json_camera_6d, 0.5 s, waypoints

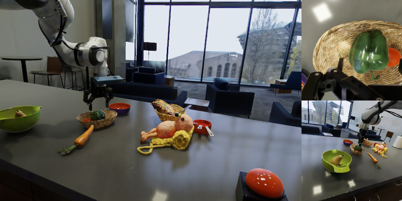R -263 44 973, -5 96 26, -76 13 -64, 88. Camera 400, 4 -96 -26
{"arm": {"position": [-0.263, 0.044, 0.973], "rotation": [0.651, 0.230, -0.724, -0.758, 0.134, -0.639], "gripper": 0.088}}

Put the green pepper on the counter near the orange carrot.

{"arm": {"position": [-0.266, 0.086, 0.980], "rotation": [0.670, 0.216, -0.710, -0.741, 0.143, -0.656], "gripper": 0.088}}
